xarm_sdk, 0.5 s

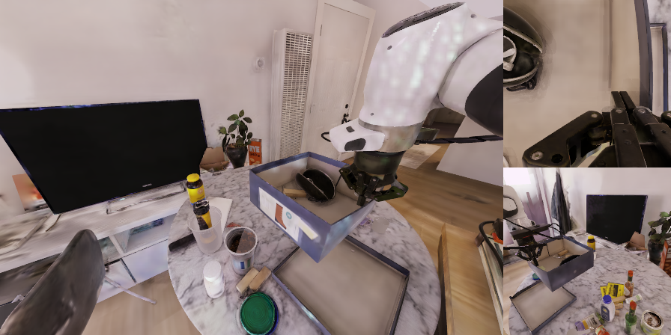R 369 115 271, 1 -24 -97, -99 15 -4, 4. Camera 331 530 531, 65 -61 -44, -70 -72 -3
arm.set_servo_cartesian([369.4, 114.5, 271.5, -177.5, -13.6, -99.1])
arm.set_gripper_position(38)

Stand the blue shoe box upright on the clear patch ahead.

arm.set_servo_cartesian([557.7, 86.7, 258.4, -178.8, -15.0, -102.0])
arm.set_gripper_position(3)
